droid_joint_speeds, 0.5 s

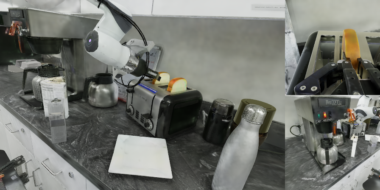R joints -116 -37 110 -117 154 163 59, 710 -84 211, 90 -17 -41, -19 -98 1, 13. Camera 111 -470 382, 74 57 -35, 64 -77 10

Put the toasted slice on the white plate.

[0.47, -0.17, -0.51, -0.22, 0.24, -0.22, -0.05, 1.00]
